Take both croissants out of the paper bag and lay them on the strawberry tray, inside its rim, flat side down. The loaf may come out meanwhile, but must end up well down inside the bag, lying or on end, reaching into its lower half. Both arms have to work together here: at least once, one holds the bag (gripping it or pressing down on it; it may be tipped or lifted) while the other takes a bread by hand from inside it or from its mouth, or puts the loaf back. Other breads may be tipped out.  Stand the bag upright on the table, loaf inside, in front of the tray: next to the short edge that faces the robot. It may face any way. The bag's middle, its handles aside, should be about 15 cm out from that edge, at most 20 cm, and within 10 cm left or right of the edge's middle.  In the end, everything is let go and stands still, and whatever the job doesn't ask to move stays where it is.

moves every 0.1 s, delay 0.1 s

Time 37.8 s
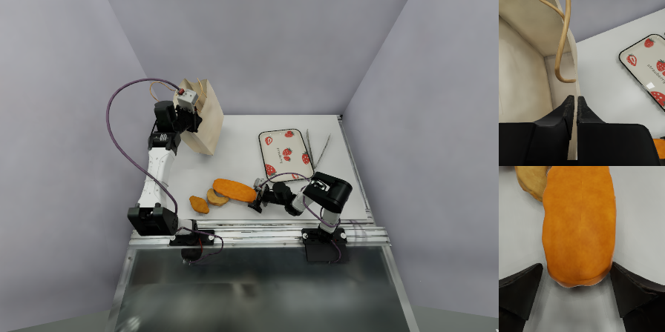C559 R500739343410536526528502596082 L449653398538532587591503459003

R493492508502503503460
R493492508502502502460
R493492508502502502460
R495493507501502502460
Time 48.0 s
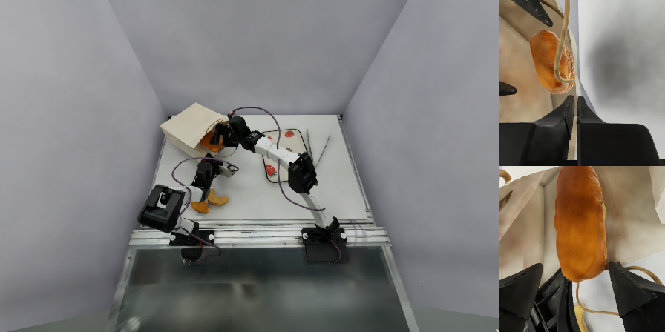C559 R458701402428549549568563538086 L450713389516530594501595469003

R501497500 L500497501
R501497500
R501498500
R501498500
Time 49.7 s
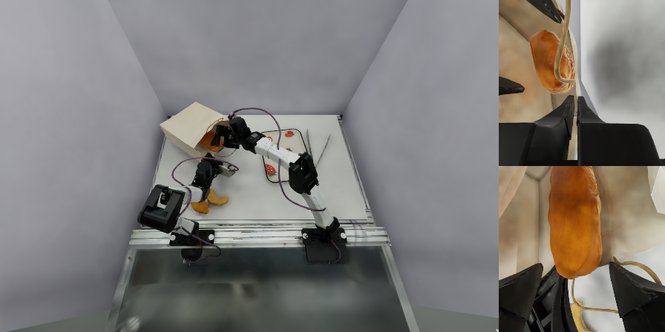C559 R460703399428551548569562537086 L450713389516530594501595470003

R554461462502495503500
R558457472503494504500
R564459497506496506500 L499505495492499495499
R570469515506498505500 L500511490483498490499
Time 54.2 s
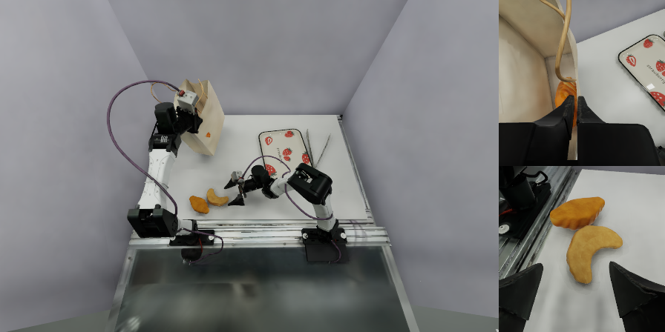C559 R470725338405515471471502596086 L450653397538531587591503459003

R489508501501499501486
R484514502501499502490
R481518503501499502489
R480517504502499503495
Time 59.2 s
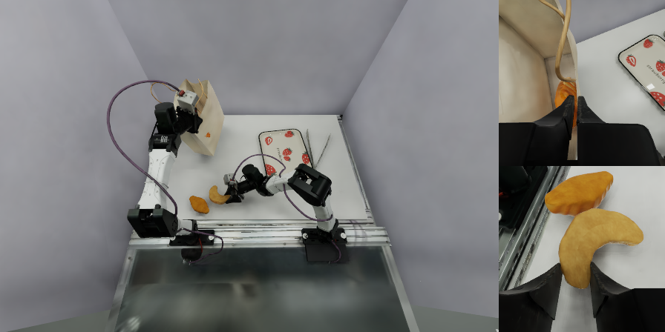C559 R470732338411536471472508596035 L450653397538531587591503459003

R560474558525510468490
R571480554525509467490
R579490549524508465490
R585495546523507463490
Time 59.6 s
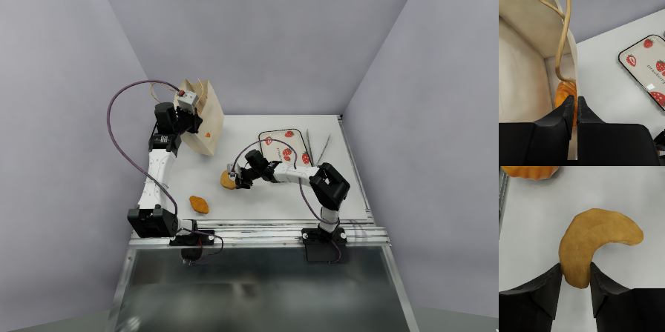C559 R484723355422562492483491598035 L450653397538531587591503459003

R589494546523507463490
R589488547524505463490
R588483547524503463490
R587481545522500462490
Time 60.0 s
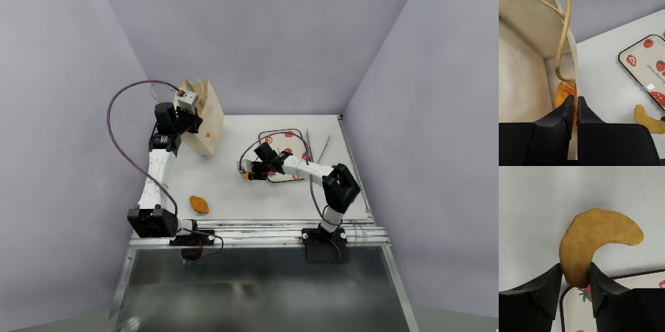C559 R508722367446584511484477596035 L450653397538531587591503459003

R588480543520498461490
R589480540516495460490
R588479538513493458490
R585477535509490457490
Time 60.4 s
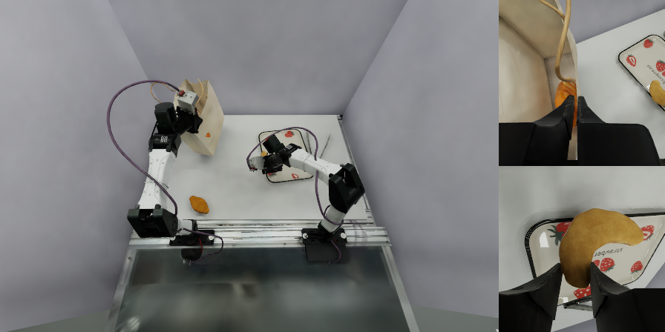C559 R532718380476594526474468591035 L450653397538531587591503459003

R583478533505487456490
R580483530498485455490
R578489529493485455490
R568497526489487461490
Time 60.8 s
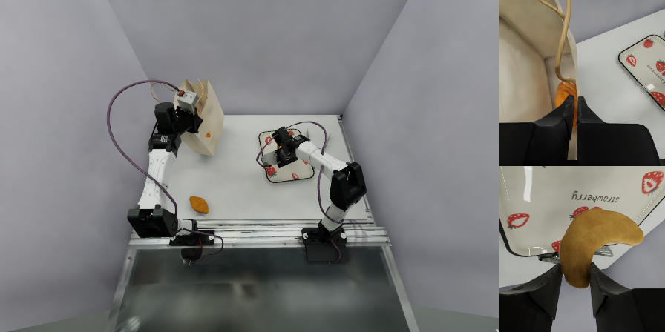C559 R554711390506594533455473585035 L450653397538531587591503459003

R559500523488490467490
R541500514491493477490
R525499508493495484490
R515498501495497489490
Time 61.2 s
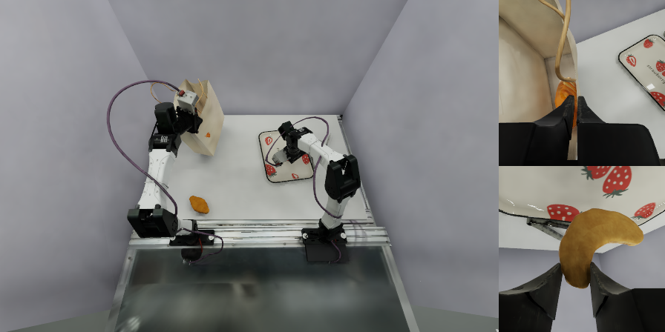C559 R568710398527592528444492582035 L450653397538531587591503459003

R510498500496498492490
R509499500497499493490
R508500501497499494490
R507501500497500494490
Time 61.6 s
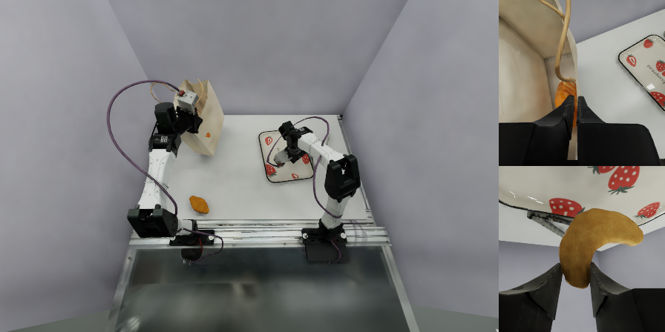C559 R569710398530591527441496581035 L450653397538531587591503459003

R506501500498500496490
R504500499
R503499499
hold
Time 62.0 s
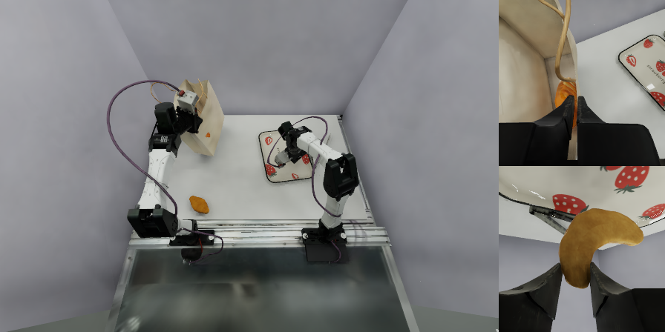C559 R570710398534591525441500581035 L450653397538531587591503459003

hold
hold
R506508508503500496508
R511516516506499491500
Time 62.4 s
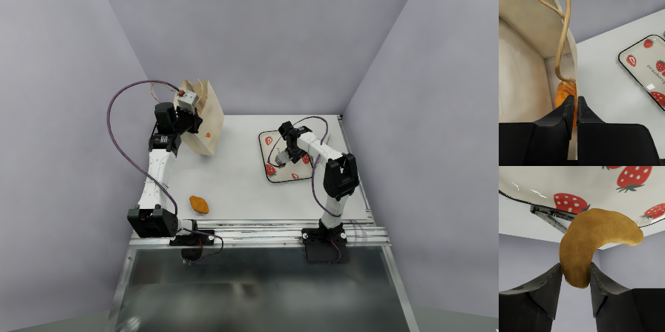C559 R571710398535590525441501581035 L450653397538531587591503459003

R509529508505499490500
R504542497501500491508
R499535493500500495500
R489524491
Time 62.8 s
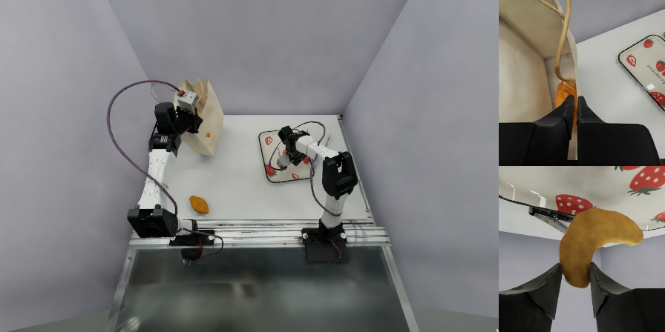C559 R575717398543587525441505581036 L450653398538531587591503459003

R480516488503500500500
R474514484
R472513481
R474514480
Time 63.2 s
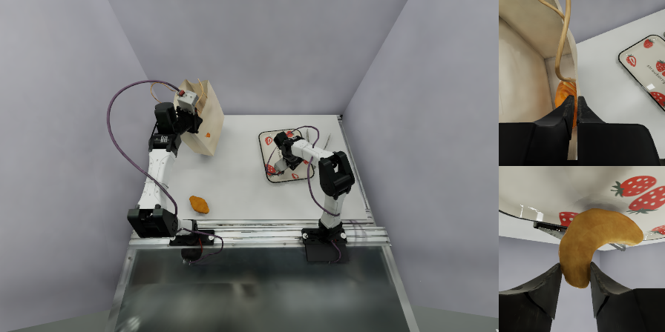C559 R570721395543586527440506580036 L450653398538531587591503459003

R475516478501501500500
R477519476498501501500
R478522476496501502500
R480521477495501504500
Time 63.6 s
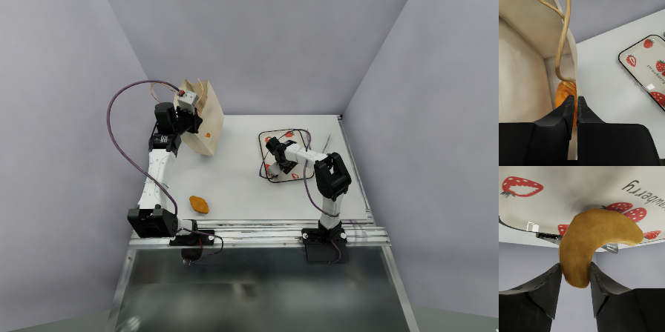C559 R562723391542586529439503579036 L450653398538531587591503459003

R481522476493501505500
R482522476492501506500
R482524476491500507500
R485523478491500506500
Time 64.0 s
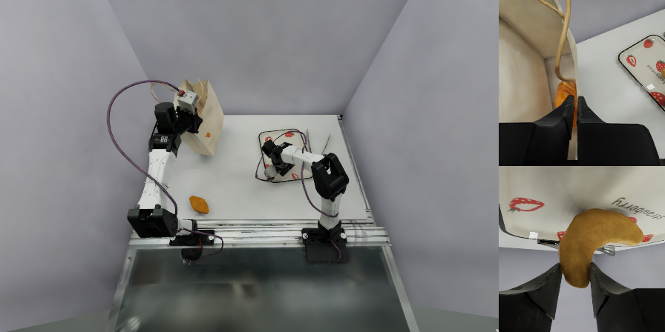C559 R558724389540587529439501579036 L450653398538531587591503459003

R487523480490500506500
R489522480490499505500
R489522481490499505500
R489522482491499505500
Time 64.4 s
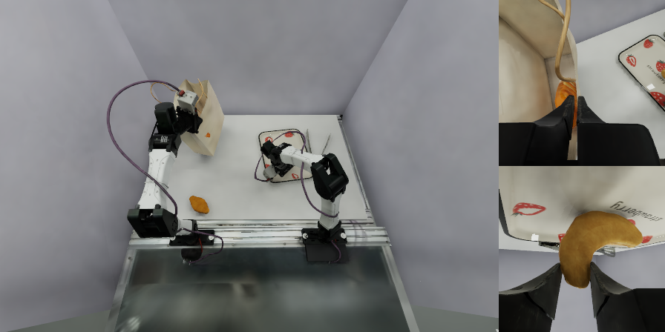C559 R557724388540587529440501580036 L450653398538531587591503459003

R489522482491499505500
R490522482491499505525
R491521483491499505525
R494518486492500504518
R498504497
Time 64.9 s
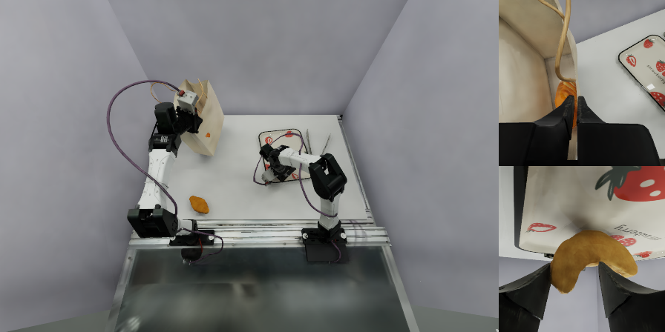C559 R554730384536590522438505579060 L450653398538531587591503459003

R500497502
R501496503
R501496503
R503491494495499501500
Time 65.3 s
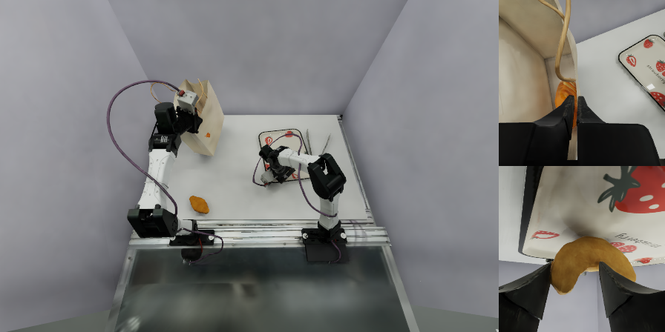C559 R553731382534592520439506579060 L450653398538531587591503459003

R506486486489498501500
R504467492489499505500
R501447504493500510500
R499442513499500512500
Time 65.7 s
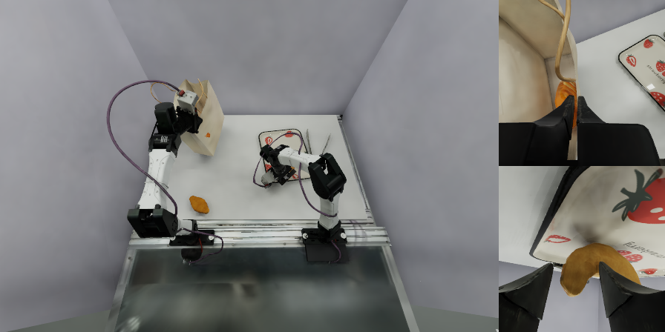C559 R553730379532594510439512578060 L450653398538531587591503459003

R499446513503500510500
R502463504502498506500
R502477501501498502500
R503484501
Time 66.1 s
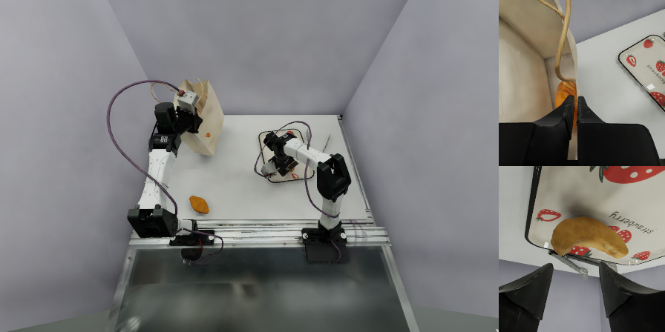C559 R552719383523597510440507580060 L450653398538531587591503459003

R503484503502498501500
R502484505503498501500
R502484506504498501500
R502484506504499501500
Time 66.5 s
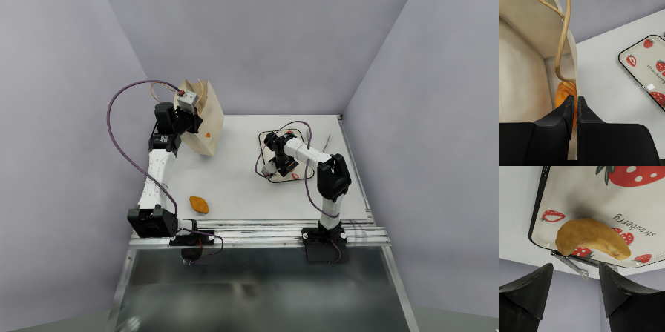C559 R553719382523597508439508579060 L450653398538531587591503459003

R501487504504499501500
R500492502
R501497501
hold
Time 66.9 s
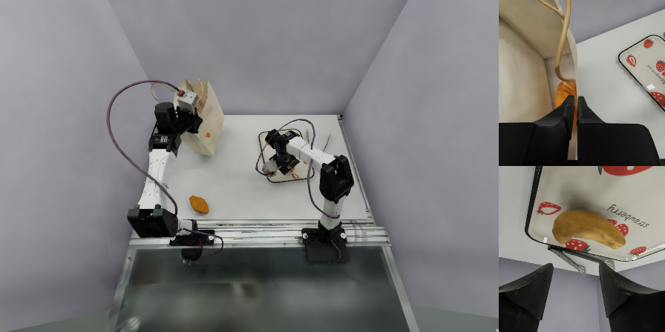C559 R553715383521597511438504578060 L450653398538531587591503459003

R501503500
R501503500
R501503500
R501503500
R501503500
R501503499
R501503499
R501503499
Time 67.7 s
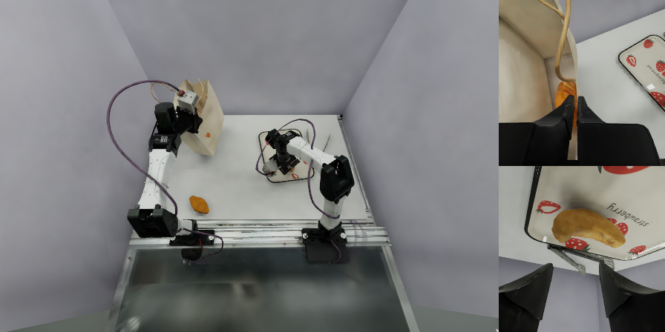C559 R553715383521597512438504578060 L450653398538531587591503459003

R501503498
R501503498
R501503498
R500502499
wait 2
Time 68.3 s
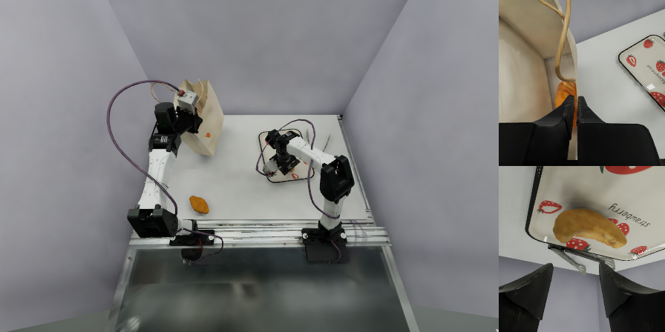C559 R553715383522597511438505578060 L450653398538531587591503459003

R501504498495502504500
R502506496491504508500
R510506503488509513514
R516504510486514517514
R517502520487516521520
R516502524489517524511
